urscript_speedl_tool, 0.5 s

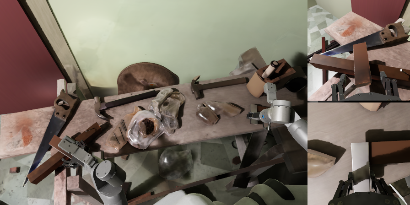R 463 972 437, 5 94 34, 99 1 -17, 32. L -314 861 245, -72 54 44, 52 0 85, 71. Camera 989, 0 88 47, 100 0 0

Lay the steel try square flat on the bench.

speedl(in_tool([-0.008, 0.001, 0.020, -0.01, -0.01, -0.01]), a=5) # right
rq_move(255) # right
speedl(in_tool([0.000, 0.000, 0.000, 0.00, 0.00, 0.00]), a=5) # left
rq_move(1) # left
